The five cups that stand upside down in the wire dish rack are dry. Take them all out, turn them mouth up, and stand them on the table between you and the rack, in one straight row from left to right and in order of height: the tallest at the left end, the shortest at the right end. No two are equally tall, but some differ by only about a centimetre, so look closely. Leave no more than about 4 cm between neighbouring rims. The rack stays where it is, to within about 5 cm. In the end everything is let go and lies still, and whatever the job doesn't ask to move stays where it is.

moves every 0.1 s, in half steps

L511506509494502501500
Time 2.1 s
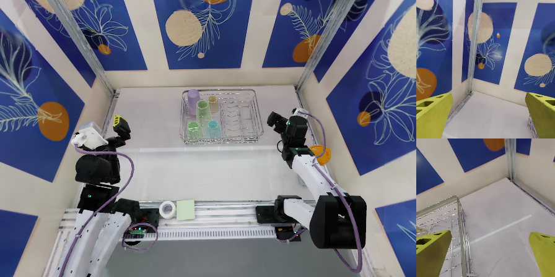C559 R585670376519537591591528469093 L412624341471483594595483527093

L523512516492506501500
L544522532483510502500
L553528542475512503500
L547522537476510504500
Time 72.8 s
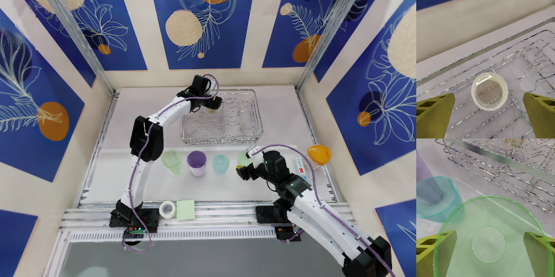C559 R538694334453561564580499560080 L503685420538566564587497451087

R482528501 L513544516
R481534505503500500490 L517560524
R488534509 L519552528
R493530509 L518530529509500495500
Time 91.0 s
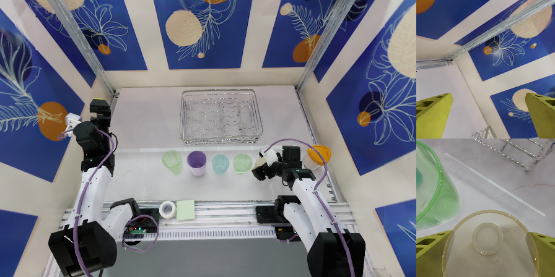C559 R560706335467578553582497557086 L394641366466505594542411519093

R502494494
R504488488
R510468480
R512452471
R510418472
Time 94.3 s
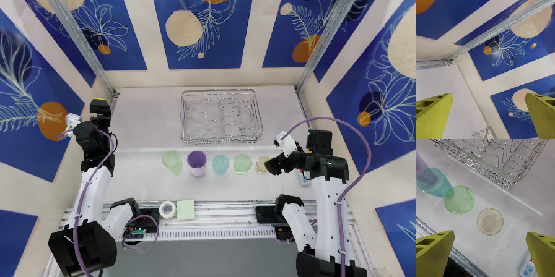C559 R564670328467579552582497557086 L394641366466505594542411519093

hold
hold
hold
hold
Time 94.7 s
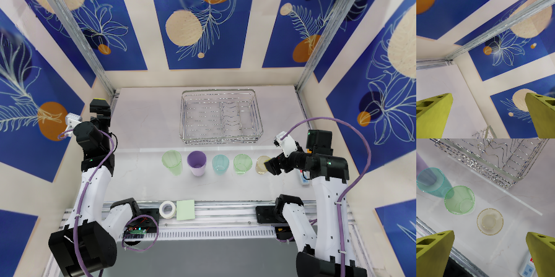C559 R564670328467579552582497557086 L394641366466505594542411519093

done
